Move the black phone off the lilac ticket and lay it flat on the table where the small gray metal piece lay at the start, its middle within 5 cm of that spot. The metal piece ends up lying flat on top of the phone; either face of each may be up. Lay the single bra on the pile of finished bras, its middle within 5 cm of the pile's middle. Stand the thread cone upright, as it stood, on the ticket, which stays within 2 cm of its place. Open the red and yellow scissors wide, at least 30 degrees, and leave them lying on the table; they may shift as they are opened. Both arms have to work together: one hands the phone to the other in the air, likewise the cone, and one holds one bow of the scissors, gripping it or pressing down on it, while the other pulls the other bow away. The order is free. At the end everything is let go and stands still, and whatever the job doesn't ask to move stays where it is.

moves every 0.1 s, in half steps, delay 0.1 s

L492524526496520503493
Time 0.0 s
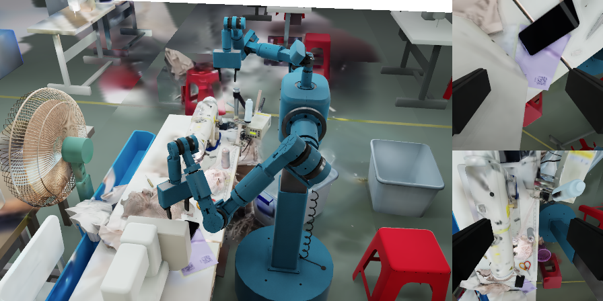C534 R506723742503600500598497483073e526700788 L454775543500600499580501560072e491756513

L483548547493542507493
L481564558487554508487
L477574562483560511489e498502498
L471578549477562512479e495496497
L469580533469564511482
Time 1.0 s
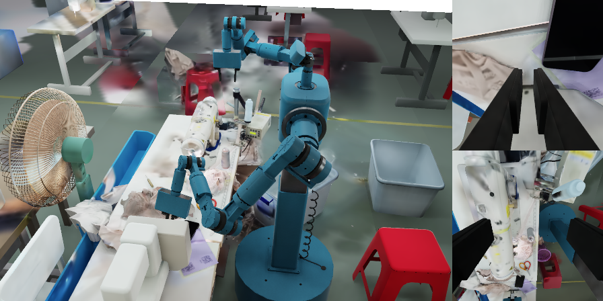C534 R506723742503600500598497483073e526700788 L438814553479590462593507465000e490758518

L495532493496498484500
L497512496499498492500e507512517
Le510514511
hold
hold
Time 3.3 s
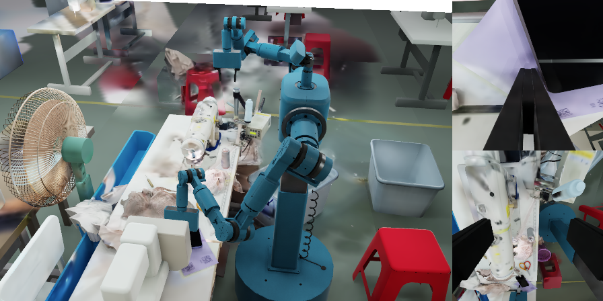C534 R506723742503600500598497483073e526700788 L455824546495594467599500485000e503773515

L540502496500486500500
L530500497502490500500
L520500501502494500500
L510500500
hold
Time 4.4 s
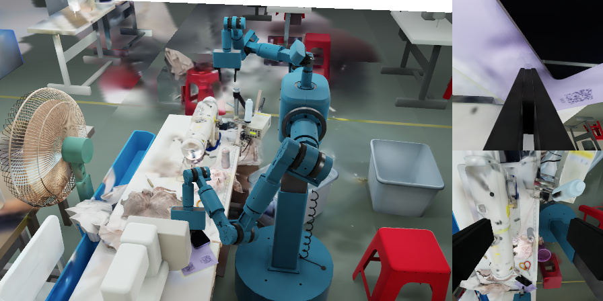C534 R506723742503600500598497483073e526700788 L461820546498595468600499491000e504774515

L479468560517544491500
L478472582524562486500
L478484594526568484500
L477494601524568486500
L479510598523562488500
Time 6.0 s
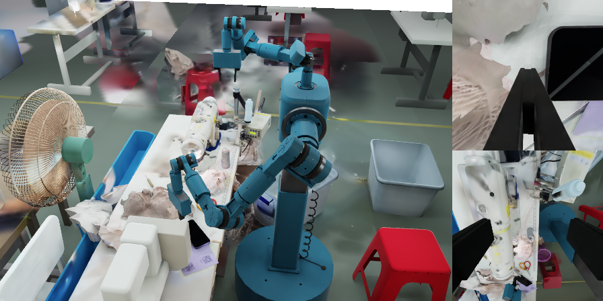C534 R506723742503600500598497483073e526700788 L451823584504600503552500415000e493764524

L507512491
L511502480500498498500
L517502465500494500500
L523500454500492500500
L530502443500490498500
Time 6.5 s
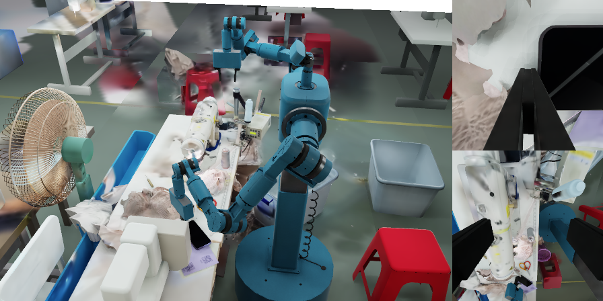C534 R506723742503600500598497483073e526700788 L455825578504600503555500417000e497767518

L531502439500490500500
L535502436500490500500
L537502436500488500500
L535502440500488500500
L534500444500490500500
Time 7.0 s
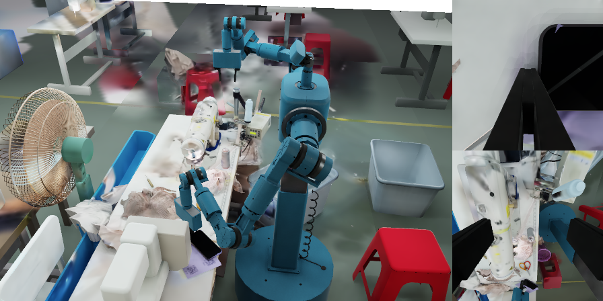C534 R506723742503600500598497483073e526700788 L464825561504600504564500423000e505770504

L524500462498494500500
L514502476498496500500
L506502489
hold
hold
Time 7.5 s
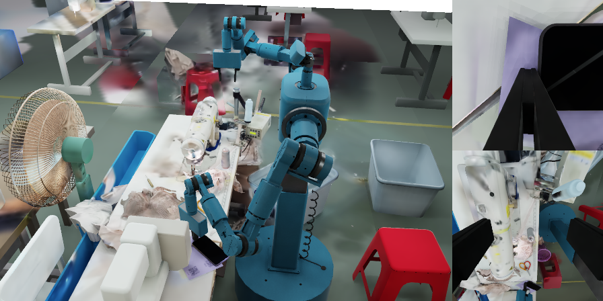C534 R506723742503600500598497483073e526700788 L468825556504600504566500425000e509771497

hold
L498500502
L498502502
L498504502
L500504502
L500504500
hold
L498502502
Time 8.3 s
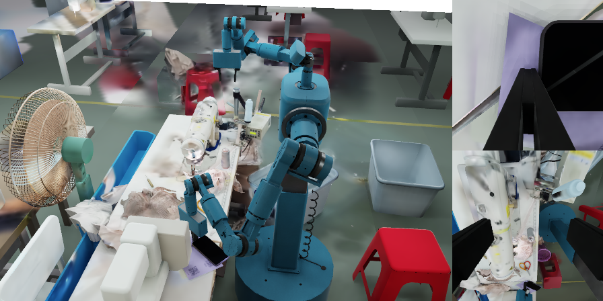C534 R506723742503600500598497483073e526700788 L468825555504600503566500425000e509771497

L499504506
L499504506
L499504504
L499502504
L497500507
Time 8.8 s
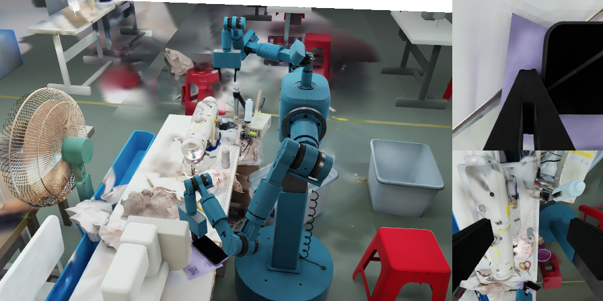C534 R506723742503600500598497483073e526700788 L467826556504600503567500425000e509772498

L497500507
L499500506
L499500504
L499500504
L499500504
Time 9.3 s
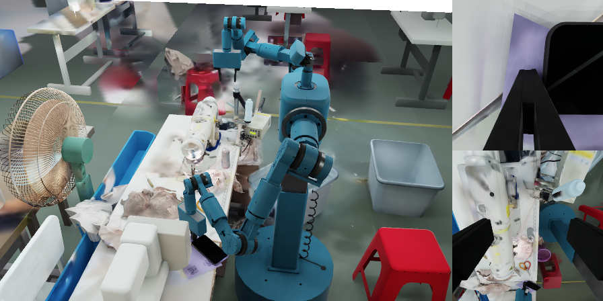C534 R506723742503600500598497483073e526700788 L467826557504600503567500425000e508772499

L499500506
L499502506
L497502505
hold
hold
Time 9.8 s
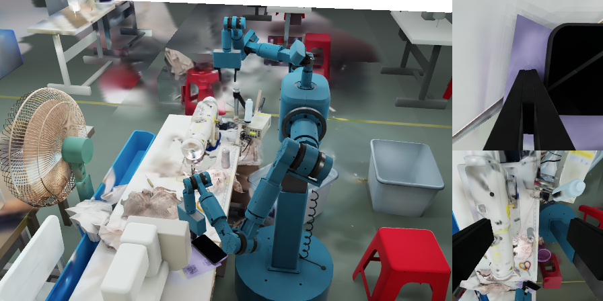C534 R506723742503600500598497483073e526700788 L466826558504600503567500425000e508772500

hold
L500500502
L500500500
hold
L500498500
L502496500
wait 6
L500502500
L498504502
L499504504
L499502504
L499500504
L499500504
L497500505
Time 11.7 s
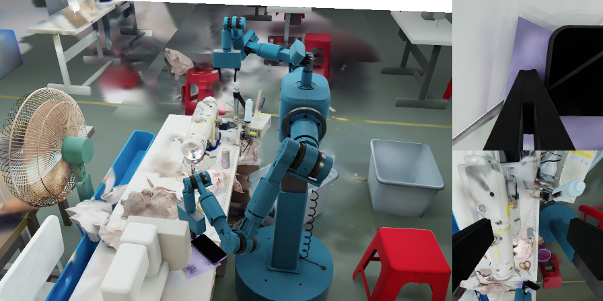C534 R506723742503600500598497483073e526700788 L466826559504600503566500425000e507772501

L497500505
L497500505
hold
hold
hold
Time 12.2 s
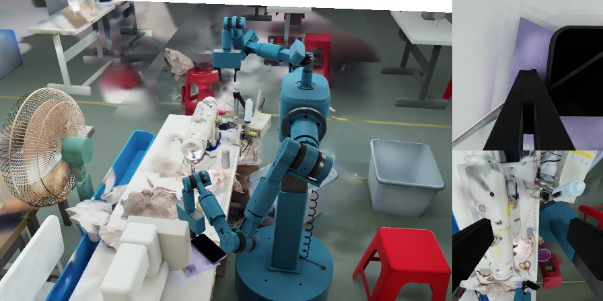C534 R506723742503600500598497483073e526700788 L466826560504600503566499425000e506771502

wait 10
L497482505
L494466511
L499450522508490497514
L505436534516480496509
L503436558523468494514
L503438583529458491510
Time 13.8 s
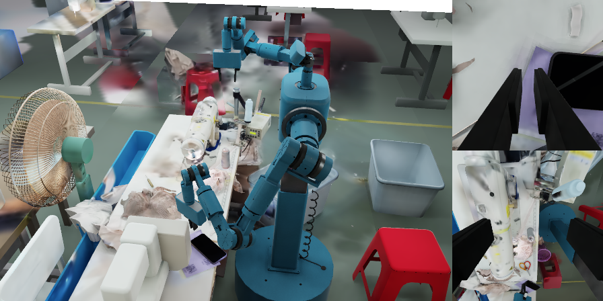C534 R506723742503600500598497483073e526700788 L466813568507599514577504437016e505771508

L495452602529456493513
L489464615530454495509
L486476618528456496511
L484484620528458498509
L484492620528460500510
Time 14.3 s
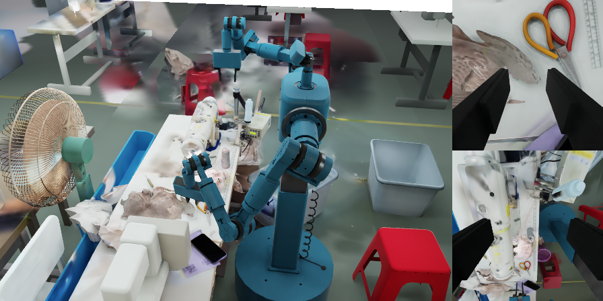C534 R506723742503600500598497483073e526700788 L463803599498591542597512478037e509778524

L484500620529464502507
L484510618533466503508
L488518619535468503506
L492528608535472501500
L496534604537476502500
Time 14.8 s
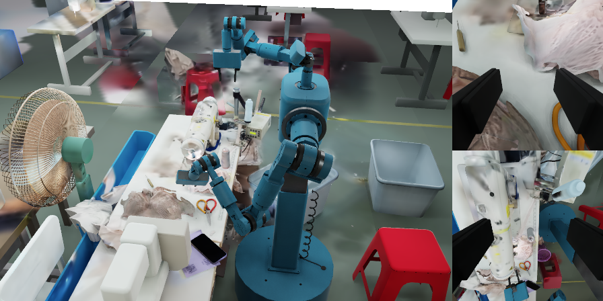C534 R506723742503600500598497483073e526700788 L457806634476570567597516518050e524790542

L501532573527484502500e556526512
L505526546518492499500e527512490
L501514518508498501500
L500504502
hold
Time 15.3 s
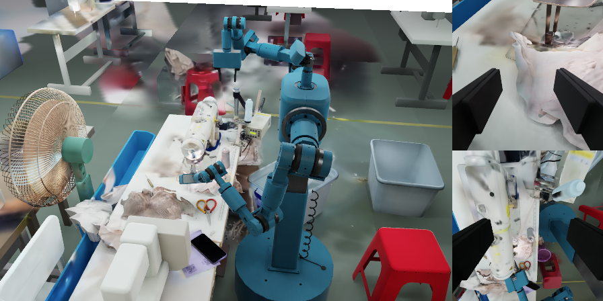C534 R506723742503600500598497483073e526700788 L457811642471562573596514526050e534794546

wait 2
L494514513
L488526528
L487532534500498500500
L486534539e481492505
L490524530e472490492
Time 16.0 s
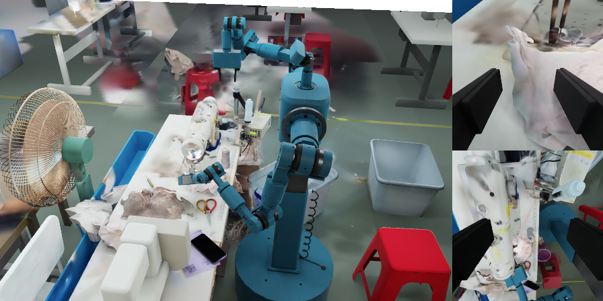C534 R506723742503600500598497483073e526700788 L455817650471562573595514527050e533793548

L492516515
L497508507500500498460
L500502502500500498460
L498500500500500500464
L498500500499502504468
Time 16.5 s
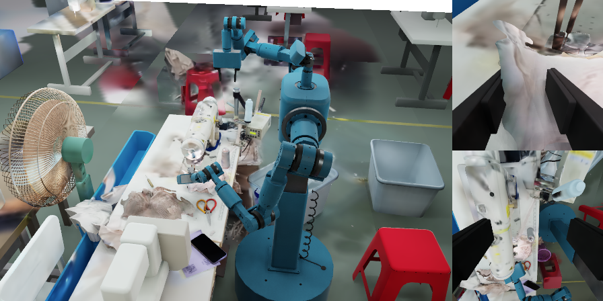C534 R506723742503600500598497483073e526700788 L453818652471561573595512528033e530792548

L500500500498502502468
L500502500498502502468
L500502498
hold
hold
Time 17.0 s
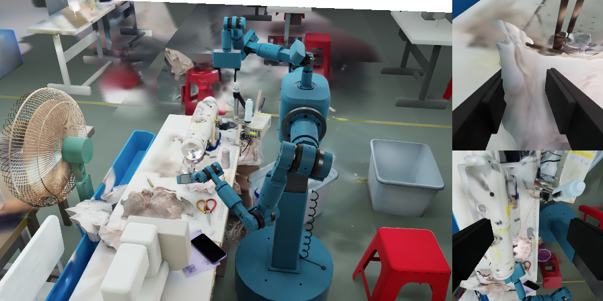C534 R506723742503600500598497483073e526700788 L453818652471561573595512528033e528791547

hold
L500482488
L503464477
L505450457490504498470
L511442442479508495472e436472463
L503432425475506494474e419460462
L494428410472500492475
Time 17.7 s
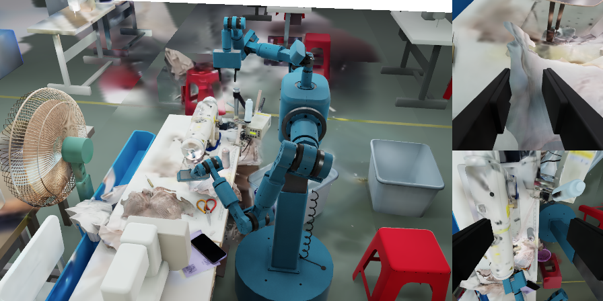C534 R506723742503600500598497483073e526700788 L456804635478575562597511522026e518786542

L476426409477486493475
L460428409483474495476
L446436411491464495490
L440440410496456499490
L432446411500448500490
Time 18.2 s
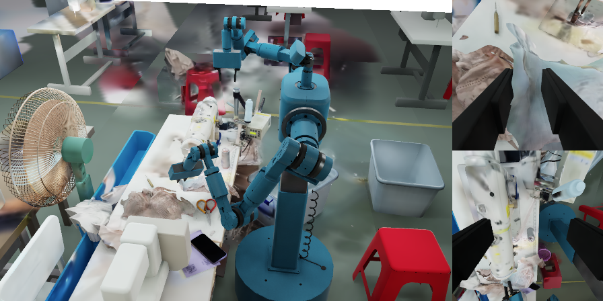C534 R506723742503600500598497483073e526700788 L446789613468583545588509546025e507778539

L426456414502442502490
L422466413505436505490
L420474415509432507490
L423498419512428510490
L426516426515426516490
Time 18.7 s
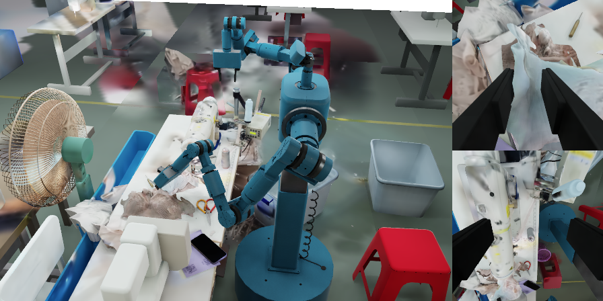C534 R506723742503600500598497483073e526700788 L422780588440577521541508591025e508779541

L444548440517432522490
L458572454518438526490
L481582471513458518490
L498580486506476513490e554534486
L501560492503488506490e527518476
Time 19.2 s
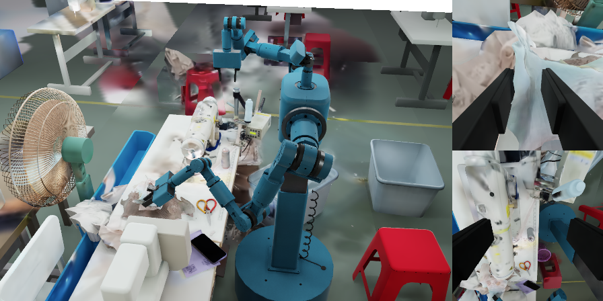C534 R506723742503600500598497483073e526700788 L412796578422562496492496600025e522788545

L502546500
L500526500
L502520498
L500510498
Le495498491
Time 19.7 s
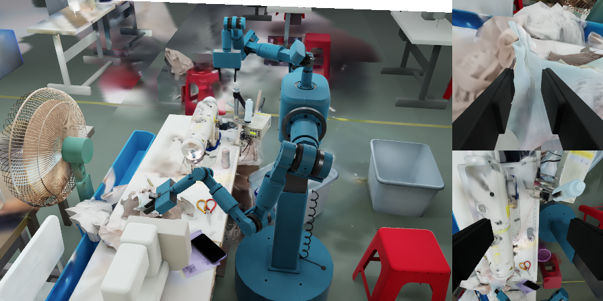C534 R506723742503600500598497483073e526700788 L413803578422562496492497600025e526791542

Le495498491
hold
hold
hold
R505520477508526497500 L500500500500500500528
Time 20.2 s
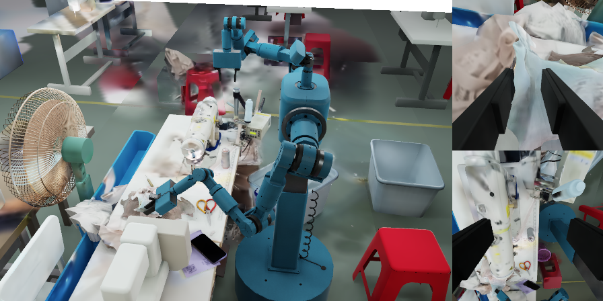C534 R506724741503600501597497478073e525699787 L413803577422562496492496600028e526791541

R507540452515554494500 L500500500500500500528
R506560436515564494500e486478476 L500500502500500500521
R507574424513570494500e486482476 L500500500500500500505
R505582430512570496500 L516486502
R501586429506566501500 L535472503
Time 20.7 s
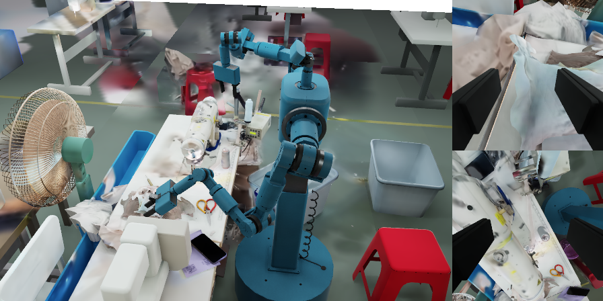C534 R507740725511599507568498426073e522700781 L414802577422562495492497600052e526791542

R499590429505564503500 L539462516508498501500e507504503
R497592428503564504500 L539456530516496502500e504502512
R495594430501564504500e485540470 L529448558535492503500
R496594434501562506500e488540472 L521446584553490502500
R493596440503562508500 L519450600561492501506
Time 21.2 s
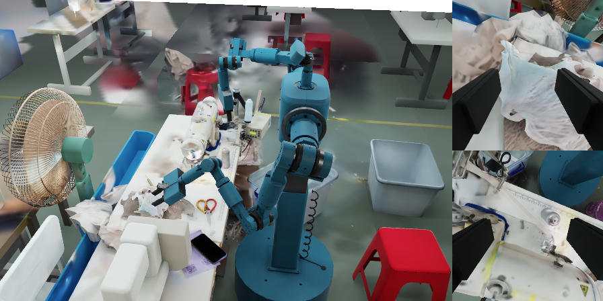C534 R505765705509600502509501400073e517711772 L423789589421561507486472595052e529791548

R493598440501562508500 L517454609565496500506e509498529
R491596443499560508500 L521466612566502496506e504502501
R490592449500556510500 L523478610562508493500
R495566464501540508500e498536476 L535498606560514481505
R499544478501524504500e498516484 L546512600557520473500e503506477
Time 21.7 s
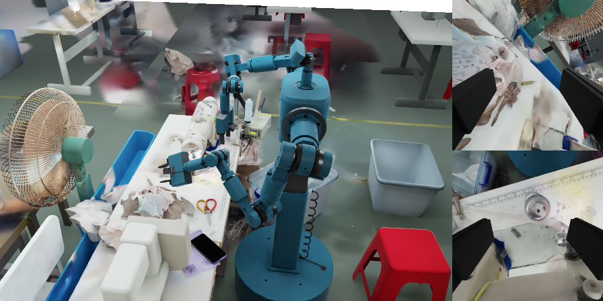C534 R503790691501600500454500411073e515726764 L431782623430551550483420557064e532792554

R499520492500512502500 L559526580545524461506e474500451
R499504496 L570538560531528451505
L578538535521522442500
L585542515512518433500e453482471
Re497484505 L585536499506512432500e451478469
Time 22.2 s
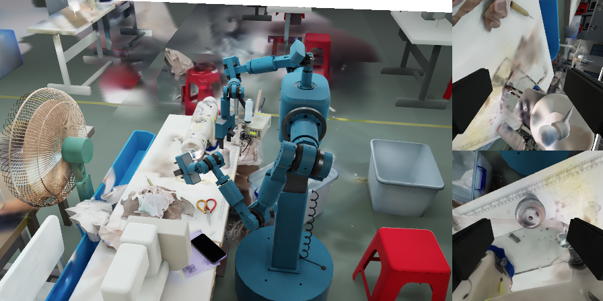C534 R502791690500600500451500413073e515727762 L451792636470560574453423543069e528790550

Re497480505 L588538482497510430500
L589532476495506428500
L592530470491502427500
L590528466489498429500
L586524467490496433500e493498483
